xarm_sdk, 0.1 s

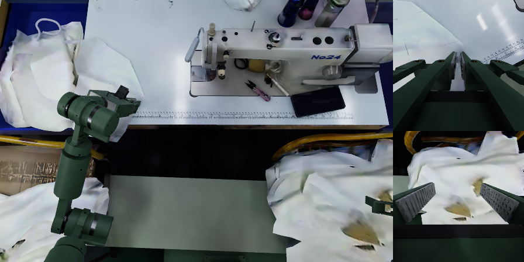R 316 -438 314, 28 0 -96, -2 -100 0, 85. L 630 336 312, 37 -20 -91, -46 -89 0, 9. Camera 289 130 1182, 27 0 -96, 0 -100 0
right.set_servo_cartesian([315.6, -437.7, 313.9, -179.9, -16.3, -1.1])
right.set_gripper_position(850)
left.set_servo_cartesian([630.4, 335.6, 312.1, -180.0, -25.0, -27.6])
left.set_gripper_position(88)

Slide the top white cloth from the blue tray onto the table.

left.set_gripper_position(0)
